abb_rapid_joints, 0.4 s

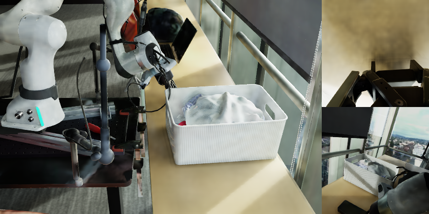R joints 69 49 -39 -131 -32 195 79, 500 290 12, 47 0 -89, 0 100 0, 63. Camera 473 -1150 742, -3 88 -47, 100 3 0
MoveAbsJ [69.4,48.7,-38.6,-130.6,-32.3,194.6,79.4], vmax, fine, tool0;
g_MoveTo 63.2;

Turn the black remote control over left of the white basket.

MoveAbsJ [70.3,49.3,-39.2,-130.6,-31.9,194.9,80.1], vmax, fine, tool0;
g_MoveTo 23.8;
